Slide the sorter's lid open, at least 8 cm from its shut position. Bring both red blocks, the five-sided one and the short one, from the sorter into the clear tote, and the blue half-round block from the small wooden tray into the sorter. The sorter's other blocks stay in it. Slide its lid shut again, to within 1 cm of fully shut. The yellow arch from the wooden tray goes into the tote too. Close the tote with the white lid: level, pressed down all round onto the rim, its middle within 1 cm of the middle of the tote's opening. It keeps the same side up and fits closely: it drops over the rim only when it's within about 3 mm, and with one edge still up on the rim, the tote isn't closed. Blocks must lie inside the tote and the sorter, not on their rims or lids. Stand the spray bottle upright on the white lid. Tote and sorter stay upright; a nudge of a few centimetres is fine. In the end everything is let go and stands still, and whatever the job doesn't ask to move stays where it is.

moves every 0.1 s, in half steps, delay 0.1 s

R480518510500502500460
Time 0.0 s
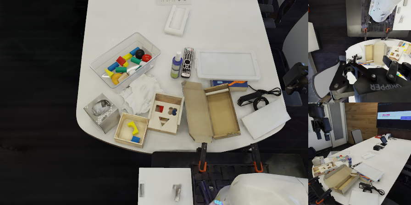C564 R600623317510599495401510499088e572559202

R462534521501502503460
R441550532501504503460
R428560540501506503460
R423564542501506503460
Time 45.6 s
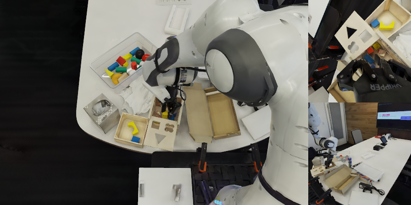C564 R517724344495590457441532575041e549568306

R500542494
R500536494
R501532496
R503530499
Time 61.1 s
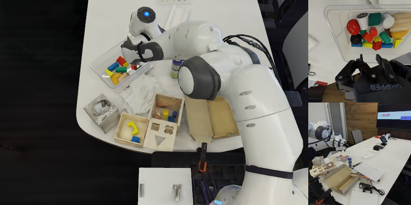C564 R471717438474590535427506431050e544612326

R534428374481528494500
R534460364479532493500
R528484360479534493500
R523492363480536496500
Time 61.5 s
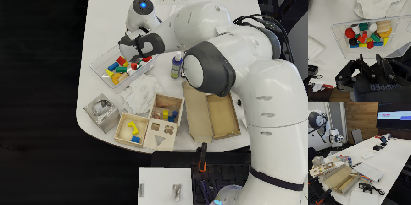C564 R472706426479593531420502440050e544593320

R521494370482536496500
R522494373482536496500
R520492374482536496500
R519490378482536496500
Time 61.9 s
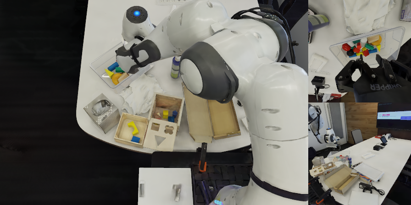C564 R474707410485595526411499454050e540583313

R517490377482536496500
R517492375483536494500
R517494375483536494500
R518494373481536494500
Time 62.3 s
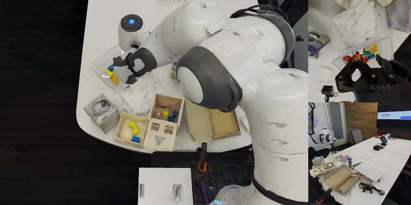C564 R474707395489597522405496470050e538577307

R518494371481536494500
R520492374481536494500
R520494374481536494500
R520496374481536494500
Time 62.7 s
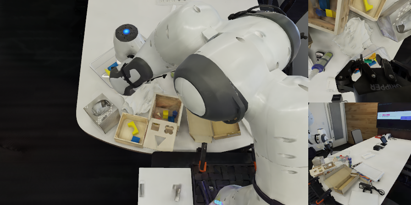C564 R474708380493598516401495487050e536571300

R520498374481534494500
R519496403485526493500
R519500403485524493500
R517506401485524493500
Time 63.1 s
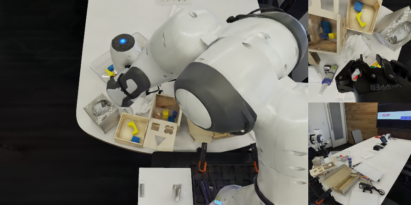C564 R475710367495599511400495502050e535568295

R516514392485526493500
R515510408487520494500
R513510416489516494500
R513510427491514495500
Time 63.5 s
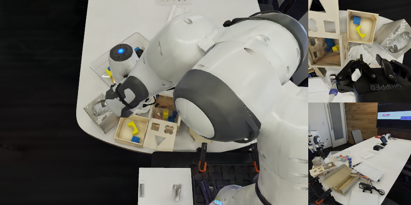C564 R476713355498600505401497512050e534566292

R512510430493514496500
R508510435493512496500
R506508443494510498500
R504502455496508499500
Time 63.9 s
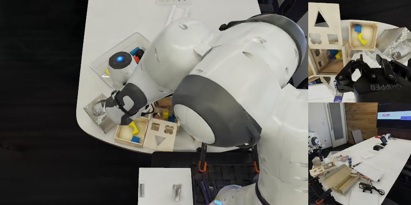C564 R477716348500600502402499518050e533566290

R504500461498506499500
R503500463498506499500
R503500463498506499500
R502502463496506499500
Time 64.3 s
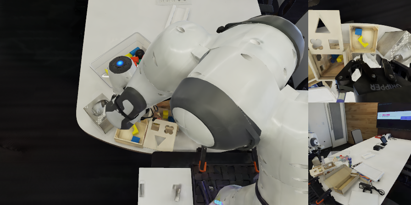C564 R477717345500600501402499521050e532566290

R502502463496506499500
R500500466
R499498470
R500496475
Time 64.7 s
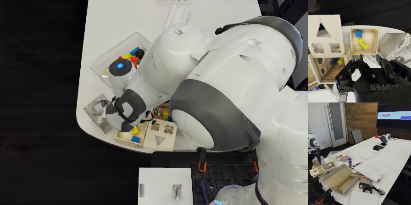C564 R478718342500600501403500522050e532566289

R499496477
R499496479
R498494480
R499494485
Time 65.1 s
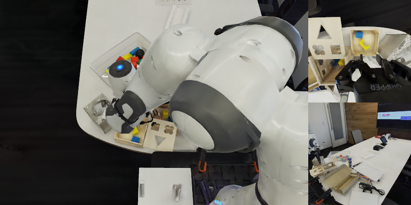C564 R477718340500600500403500523050e532565289

R499494491
R501496496
hold
hold
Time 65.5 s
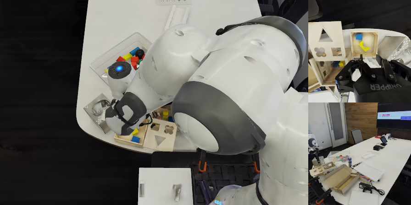C564 R477717339500600500403500524050e532565288

hold
hold
hold
hold
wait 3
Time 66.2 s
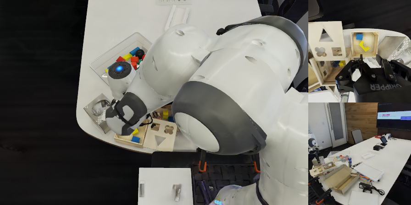C564 R477717339500600500403500523050e532564288

hold
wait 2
R504520480496500492500
R509538459492498485500
R513556439490496478500
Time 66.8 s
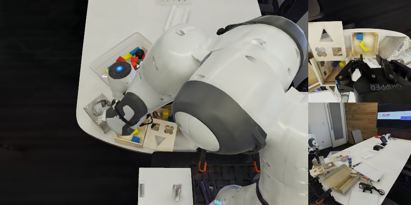C564 R478718338501600499403501523050e532565288

R513568428490496474500
R512570430490496472500
R510574451493496477500
R507578473495498482500
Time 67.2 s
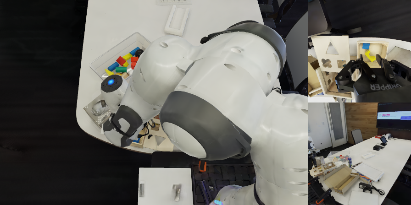C564 R480726326512599493403513521050e527568288

R504582495498498487500
R504582508499500489500
R501564515501500492500
R498558518
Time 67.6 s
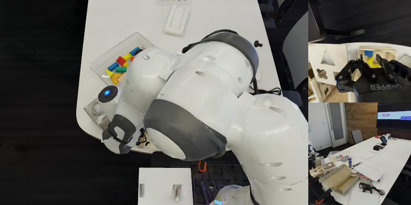C564 R482737322518598490404520520050e521575289

R494550517
R495544515
R495542515
R495538515
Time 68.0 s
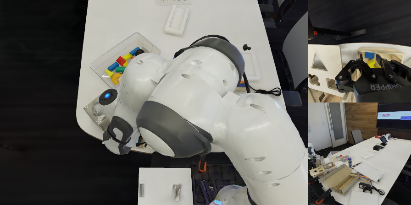C564 R482743322520597489404522520050e518580291

R496536513
R496530513
R498528514
R498528514
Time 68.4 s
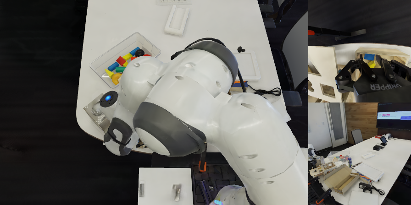C564 R482746322520597489404522520050e517583292

R498530514
R498526514
R498522514
R498516514
